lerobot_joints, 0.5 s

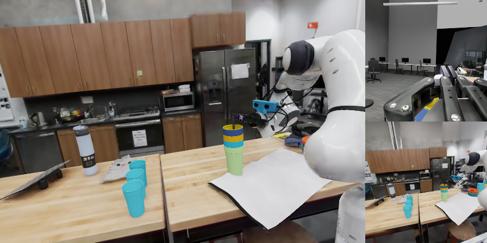R joints -29 35 2 -103 72 51 40, 507 13 279, -18 93 33, 98 19 2, 7. Camera -222 447 479, 94 -24 -24, -27 -96 -10
{"j1.pos": -29.5, "j2.pos": 35.5, "j3.pos": 1.9, "j4.pos": -102.6, "j5.pos": 71.7, "j6.pos": 51.3, "j7.pos": 39.6, "grip.pos": 8}

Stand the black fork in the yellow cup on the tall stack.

{"j1.pos": -28.0, "j2.pos": 36.5, "j3.pos": 0.9, "j4.pos": -100.8, "j5.pos": 68.9, "j6.pos": 51.8, "j7.pos": 40.0, "grip.pos": 0}
